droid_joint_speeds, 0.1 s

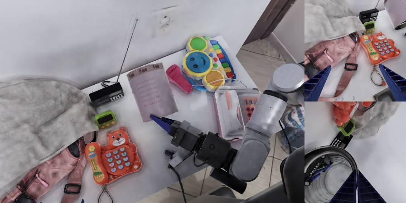R joints -81 -29 106 -128 36 91 -106, 365 113 115, 78 62 -7, -31 48 82, 5. L joints 66 50 68 -129 125 51 136, 245 423 142, 76 -29 -58, -35 -94 1, 103. Camera 186 199 746, 33 -15 -93, -42 -91 0

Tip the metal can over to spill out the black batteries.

[-0.02, -0.26, -0.79, -0.02, -1.06, -0.52, -0.17, 1.00, 0.00, 0.00, 0.00, 0.00, 0.00, 0.00, 0.00, 0.00]
